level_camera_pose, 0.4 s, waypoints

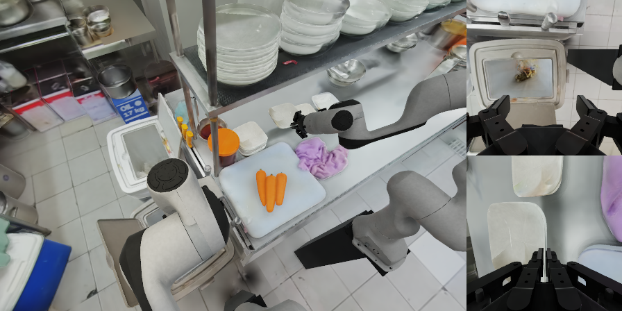R 306 803 652, -21 79 57, 30 61 -73, 3. L -99 650 155, 1 100 -1, 54 -1 -84, 85. Camera 946, 2 86 51, 100 -2 0
R576701413479579557530561427003 L475663289501600499554499416085

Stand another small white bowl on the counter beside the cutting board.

R575720413476580555532560427000
